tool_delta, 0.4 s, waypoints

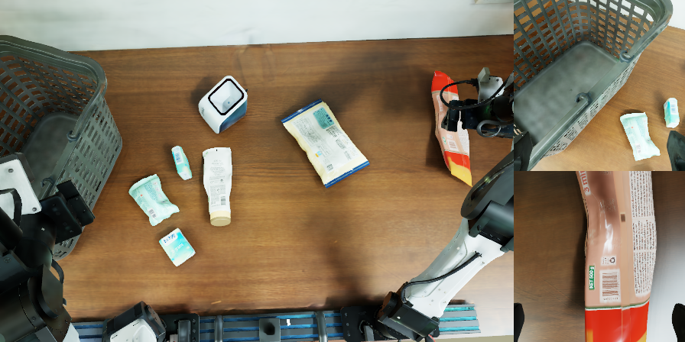R 487 802 423, -3 97 24, 99 5 -10, 96. L -317 544 170, -32 62 71, 91 0 41, 89. Camera 919, 0 93 36, 100 0 0

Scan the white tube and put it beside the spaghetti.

R448353442498501495482 L500500500500500500501
